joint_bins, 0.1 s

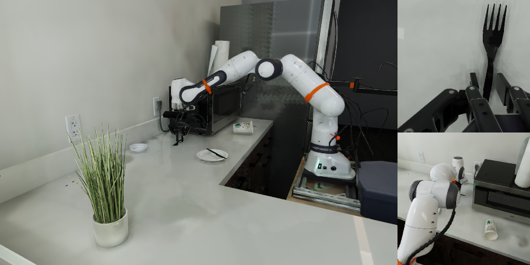R joints 11 47 2 -73 -2 121 89, 730 164 18, -2 0 -100, 97 24 -2, 28. Camera -31 1297 447, 47 -84 -27, -87 -49 0

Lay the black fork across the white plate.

128 128 128 128 128 128 128 81
